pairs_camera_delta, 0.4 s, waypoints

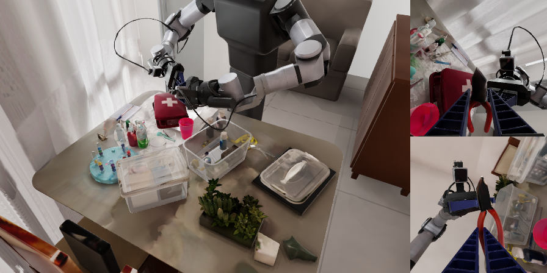R -92 -203 1162, 35 59 -72, -32 80 50, 10. L -113 -177 1120, -77 -12 62, 6 -99 -12, 32. Camera 818, 1 -77 -64

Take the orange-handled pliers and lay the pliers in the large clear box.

R: position x=+0 y=+0 z=-1 rotation rx=+0.0 ry=+0.0 rz=-0.1 grip=-10 | L: position x=+0 y=+2 z=+0 rotation rx=-0.2 ry=-0.1 rz=-0.2 grip=-32
